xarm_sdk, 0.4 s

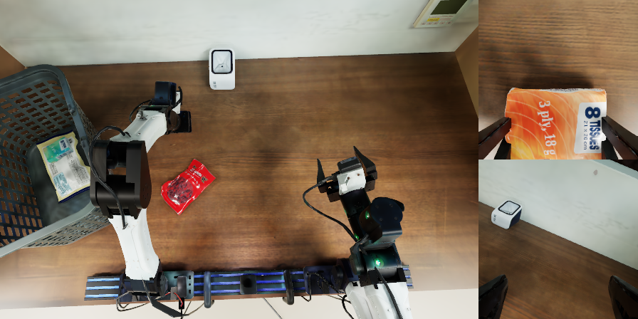R 272 -215 247, 98 15 -14, 20 -92 33, 79. L 493 215 21, 39 1 -92, 3 -100 0, 64. Camera 34 17 895, 35 0 -94, -3 -100 -1
right.set_servo_cartesian([271.9, -215.4, 246.6, 113.4, -68.8, 77.1])
right.set_gripper_position(701)
left.set_servo_cartesian([492.7, 215.0, 20.9, 180.0, -22.9, 1.5])
left.set_gripper_position(572)

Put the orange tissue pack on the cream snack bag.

right.set_servo_cartesian([272.0, -215.4, 246.5, 113.3, -68.8, 77.1])
right.set_gripper_position(706)
left.set_servo_cartesian([486.6, 219.5, 73.0, 180.6, -22.0, 2.6])
left.set_gripper_position(527)
